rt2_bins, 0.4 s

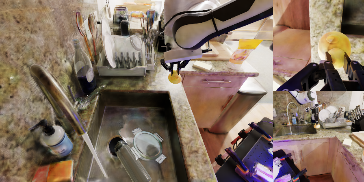R 579 131 286, -3 -24 -97, 59 78 -21, 24. Camera 247 611 669, 59 -43 -68, -58 -82 2

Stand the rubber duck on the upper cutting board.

0 145 93 132 128 127 147 255
